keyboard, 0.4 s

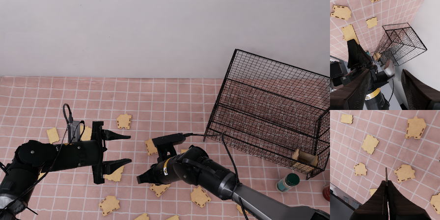R -26 802 221, -39 92 11, 88 33 36, 2. L -96 685 255, 80 52 30, -2 -47 88, 50. Camera 939, 0 88 47, 100 -1 0

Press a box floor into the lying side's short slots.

R> a1 f44 s8 k1 q16 l17 x2 L> a4 r13 w4 i2 q1
